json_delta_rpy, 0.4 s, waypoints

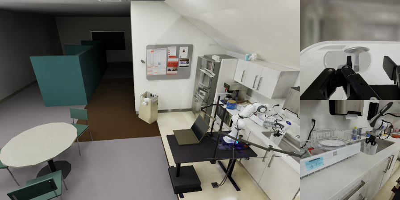R 627 -94 153, 10 32 -94, 99 -1 11, 56. Camera -1537 -1760 1689, 11 90 -43, 99 -13 0

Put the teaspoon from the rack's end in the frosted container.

{"arm": {"position": {"x": 1.1, "y": 16.7, "z": 105.7}, "rotation": {"roll": 3.5, "pitch": -0.2, "yaw": -1.4}, "grip": 0.62}}
